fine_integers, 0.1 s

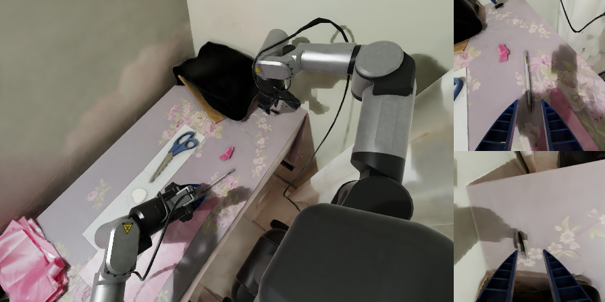R 326 -510 48, -18 -16 -97, 12 98 -19, 38. L 353 -73 51, -22 -77 -60, -91 38 -15, 33. Camera 192 5 757, 22 -33 -92, -82 -57 1
32564,-51027,4774,-1984,-29576,2624,3755,35342,-7310,5086,12254,-19868,7867,3327

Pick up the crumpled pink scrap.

33177,-48428,5069,-4197,-29421,2172,3798,35382,-4703,6286,11288,-20982,8783,3382
